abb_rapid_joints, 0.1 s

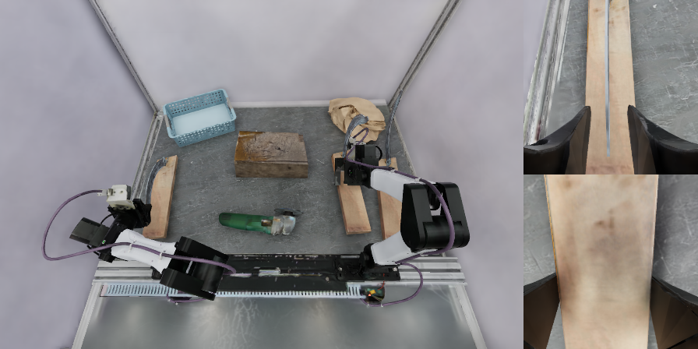R joints 2 90 41 -7 2 2, 333 -295 23, 56 -1 -83, -1 -100 0, 81. L joints 73 45 25 -32 59 48, 181 436 129, 92 5 -40, 5 -100 0, 35. Camera -113 13 855, 49 3 -87, 1 -100 -3
T_ROB_R: MoveAbsJ [1.5,90.0,41.1,-7.1,2.3,1.9], vmax, fine, tool0;
T_ROB_R: g_MoveTo 80.7;
T_ROB_L: MoveAbsJ [73.3,45.1,25.4,-32.4,59.3,48.3], vmax, fine, tool0;
T_ROB_L: g_MoveTo 34.7;

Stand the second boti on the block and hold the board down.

T_ROB_R: MoveAbsJ [1.5,88.1,42.9,-1.9,2.2,1.7], vmax, fine, tool0;
T_ROB_R: g_MoveTo 39.8;
T_ROB_L: g_MoveTo 34.3;
